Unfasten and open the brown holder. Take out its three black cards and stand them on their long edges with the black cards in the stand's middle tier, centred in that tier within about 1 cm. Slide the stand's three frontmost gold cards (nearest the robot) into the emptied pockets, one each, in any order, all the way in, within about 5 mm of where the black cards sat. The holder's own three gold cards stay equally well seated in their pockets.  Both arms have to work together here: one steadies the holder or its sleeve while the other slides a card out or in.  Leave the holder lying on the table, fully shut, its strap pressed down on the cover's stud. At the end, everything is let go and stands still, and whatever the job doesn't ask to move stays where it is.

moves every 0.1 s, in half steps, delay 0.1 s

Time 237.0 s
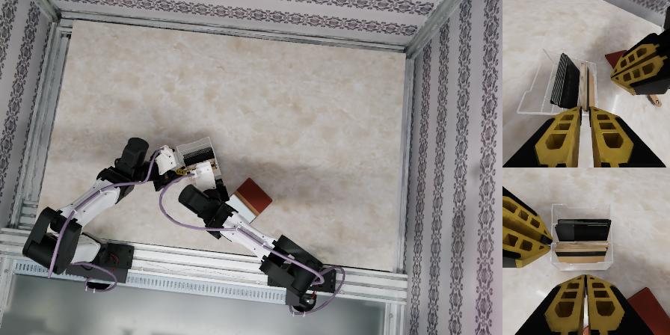C579 R465845306484578560596498529000 L449845317578561515532482407009

hold
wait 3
L502502500
L502504500
L502506500
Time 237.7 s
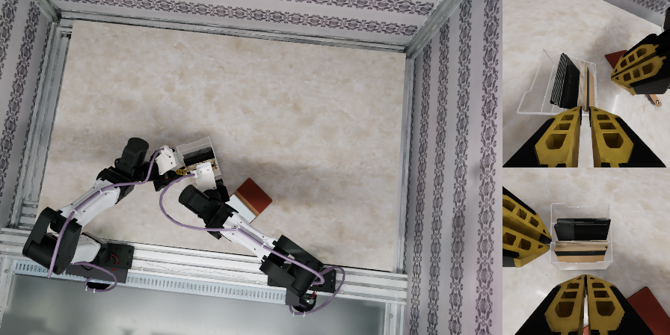C579 R465845306484578560596498528000 L449845317578561515532482407009

L502510500
L502512500
L504514500
L502514500
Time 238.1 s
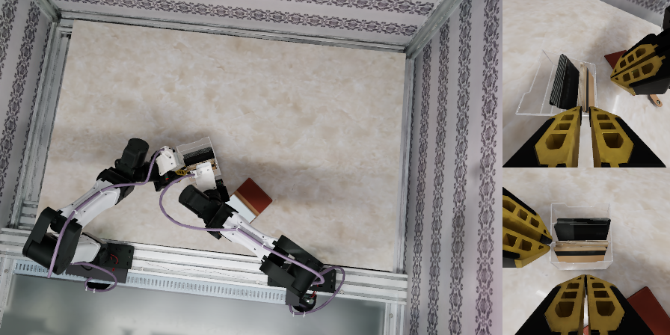C579 R465845306484578560596498528000 L449845316578560516532483407009

L500514500
L500514500494498503500
L500514500494498503500
L498514500494498503500
